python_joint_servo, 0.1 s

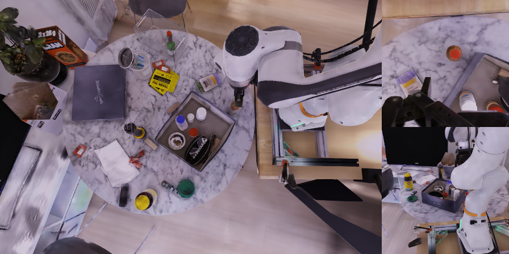R joints -2 -28 1 -155 -4 114 3, 306 -23 309, -24 -6 -97, 5 100 -7, 88. Camera 487 251 996, 0 -18 -98, -100 -4 0
arm.servo_j([-0.040, -0.497, 0.012, -2.703, -0.068, 1.998, 0.054])
arm.gripper.move(0.088)

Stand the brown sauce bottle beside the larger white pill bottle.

arm.servo_j([-0.035, -0.518, -0.026, -2.817, -0.039, 2.089, 0.002])
